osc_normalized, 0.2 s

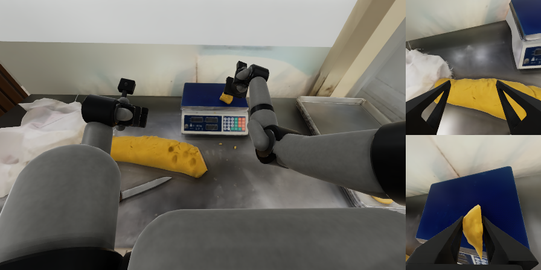R 745 -85 159, 71 22 -67, 0 -95 -32, 37. L 529 306 188, 73 13 -67, -2 -98 -21, 89. Base. Camera 62 57 578, 69 -3 -73, -2 -100 2

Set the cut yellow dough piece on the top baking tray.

[0.000, 0.000, 0.000, 0.000, 0.000, 0.000, 0.08, 0.000, 0.000, 0.000, 0.000, 0.000, 0.000, -0.98, 0.000, 0.000, 0.000]
